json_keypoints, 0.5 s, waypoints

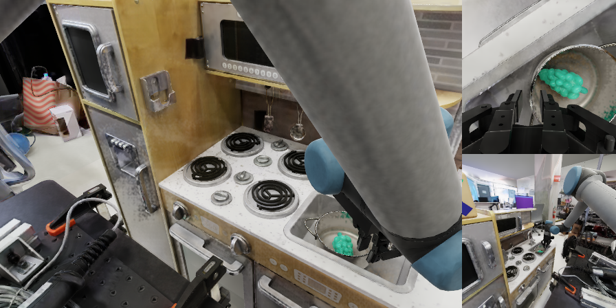R 654 -236 17, 4 7 -100, 51 86 8, 22. Camera 200 -308 507, 62 56 -55, 65 -76 -5
{"arm": {"points": [648.7, -243.8, 136.2, 643.1, -253.5, 14.9, 664.3, -217.8, 18.2]}}

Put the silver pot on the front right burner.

{"arm": {"points": [649.6, -244.3, 120.2, 648.7, -244.3, -0.2, 658.7, -227.1, 1.3]}}
